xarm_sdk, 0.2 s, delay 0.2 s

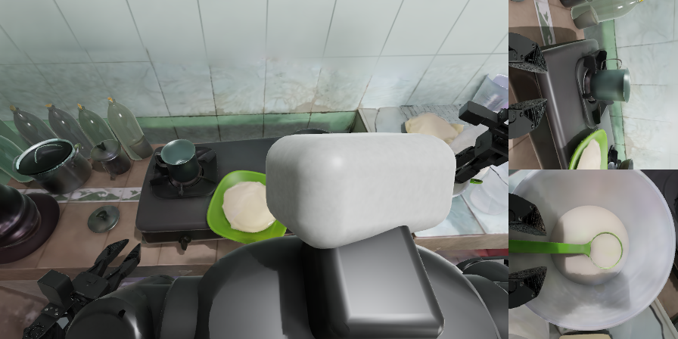R 407 -505 288, 9 14 -99, 87 -50 1, 42. L 217 424 227, 90 -29 -33, -31 -95 0, 34. Camera -25 88 908, 59 0 -81, -1 -100 0
right.set_servo_cartesian([407.4, -505.4, 287.7, 179.7, -9.8, 60.2])
right.set_gripper_position(389)
left.set_servo_cartesian([216.8, 423.9, 226.9, -179.6, -70.8, -18.3])
left.set_gripper_position(314)

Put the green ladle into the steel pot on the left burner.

right.set_servo_cartesian([403.3, -505.4, 277.9, 179.8, -9.8, 60.1])
right.set_gripper_position(383)
left.set_gripper_position(326)
